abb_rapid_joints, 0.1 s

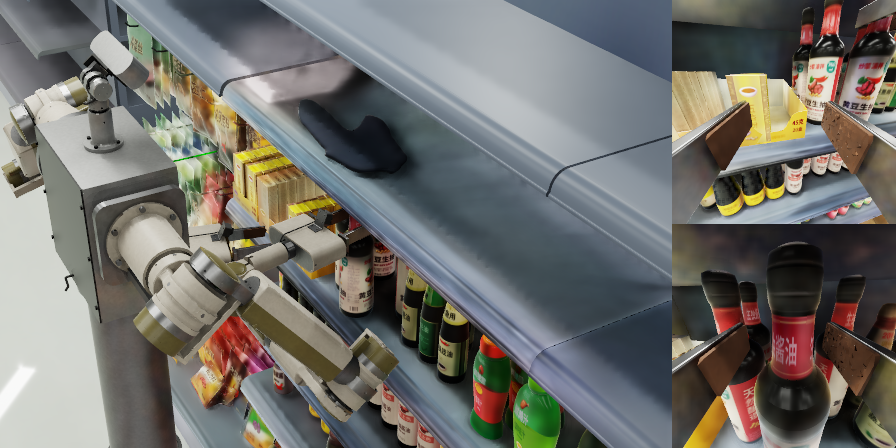R joints -51 80 -103 129 -83 -92, 498 -16 222, 99 16 0, 16 -99 0, 68. L joints 75 44 -114 82 71 -113, 381 191 97, 97 -25 0, -25 -97 0, 66. Camera -428 -1586 1343, 42 74 -53, 87 -49 0
T_ROB_R: MoveAbsJ [-50.7,80.4,-102.7,129.5,-82.8,-92.2], vmax, fine, tool0;
T_ROB_R: g_MoveTo 68.2;
T_ROB_L: MoveAbsJ [75.3,43.7,-113.6,82.2,71.2,-113.4], vmax, fine, tool0;
T_ROB_L: g_MoveTo 66.5;

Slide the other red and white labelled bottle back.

T_ROB_R: MoveAbsJ [-51.5,82.7,-101.2,128.5,-86.3,-92.9], vmax, fine, tool0;
T_ROB_R: g_MoveTo 67.0;
T_ROB_L: g_MoveTo 66.9;
